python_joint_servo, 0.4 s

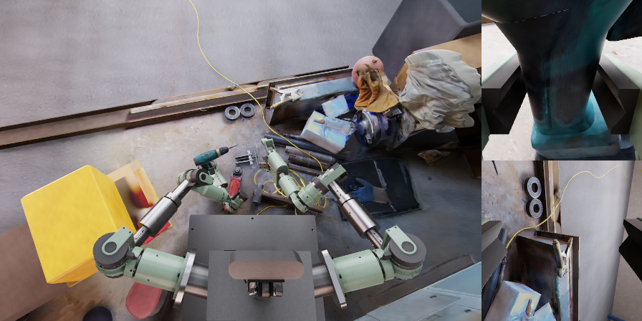R joints 159 -100 -116 -122 3 130 -50, 437 -42 509, 79 26 -55, 54 10 83, 71. L joints 16 109 -143 62 -43 -101 47, 519 252 107, 80 48 -35, 42 -88 -24, 42. Camera 2 56 1491, 36 0 -93, 1 -100 1
right.servo_j([2.767, -1.748, -2.020, -2.130, 0.056, 2.266, -0.875])
right.gripper.move(0.071)
left.servo_j([0.275, 1.904, -2.496, 1.080, -0.751, -1.767, 0.818])
left.gripper.move(0.042)

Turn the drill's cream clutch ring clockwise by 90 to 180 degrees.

right.servo_j([2.766, -1.752, -2.024, -2.124, 0.057, 2.264, -0.876])
right.gripper.move(0.072)
left.servo_j([0.302, 1.891, -2.532, 1.060, -0.707, -1.770, 0.839])
left.gripper.move(0.000)
